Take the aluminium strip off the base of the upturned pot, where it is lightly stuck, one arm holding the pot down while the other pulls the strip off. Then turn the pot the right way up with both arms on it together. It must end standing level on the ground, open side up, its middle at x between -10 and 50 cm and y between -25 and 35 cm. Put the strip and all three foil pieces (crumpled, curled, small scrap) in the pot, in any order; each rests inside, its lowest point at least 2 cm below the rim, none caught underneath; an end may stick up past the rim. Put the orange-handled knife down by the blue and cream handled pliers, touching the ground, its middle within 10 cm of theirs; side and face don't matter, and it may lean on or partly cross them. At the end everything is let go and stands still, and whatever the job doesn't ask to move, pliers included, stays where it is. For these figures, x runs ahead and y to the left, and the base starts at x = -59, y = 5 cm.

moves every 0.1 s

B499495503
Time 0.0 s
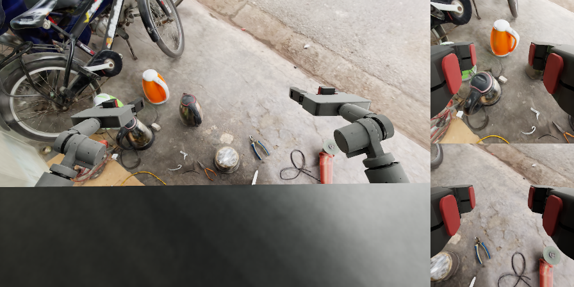C566 R609685391501565576600498500106e618631240 L404704390501565576600500499106e397633236 E500565

R501503498 L502505497 B497491505
R501503498 L503505497 B496486506
R501502499 L502503498 B495482507
R501502499 L501503498 B495480508
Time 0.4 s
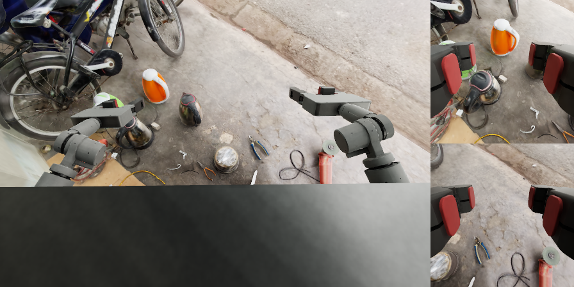C566 R609685391501565576600498500106e619631240 L405704389501565576600500499106e397633236 E500565

R501501499 L501503498 B494480508
R500501499 L501502499 B494480509
B494480509
B494480509
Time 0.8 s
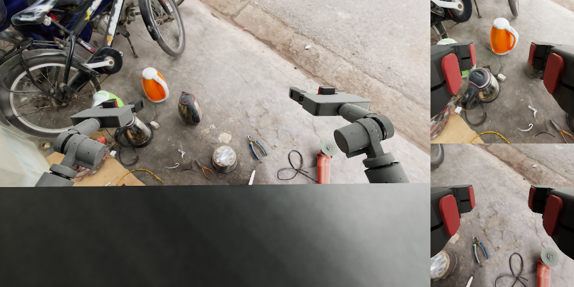C566 R602683395501565576600498501106e612629245 L397702393500565576600500499106e390631240 E500565

B494480509
B494479509
B494479508
B494479508
